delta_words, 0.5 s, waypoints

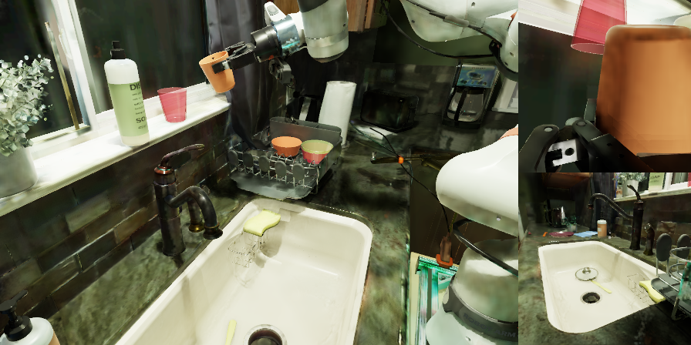R -116 93 797, -93 33 -15, 19 10 -98, 74. Camera 521, 0 45 90, 100 0 0

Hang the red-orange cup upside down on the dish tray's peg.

R right 58 down 36 away 2 tipaway 15 ccw 10 tipright 35 close 40
